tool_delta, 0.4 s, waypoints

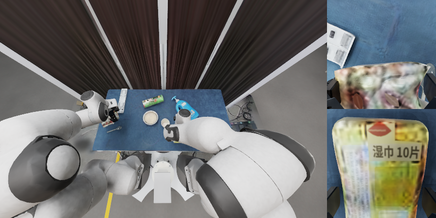R 115 876 133, 0 98 -21, 100 1 3, 85. L -405 785 264, 0 100 0, 42 0 -91, 80. Camera 898, -1 93 38, 100 1 0

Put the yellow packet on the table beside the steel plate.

R501512456502496506501 L551534479501500525499
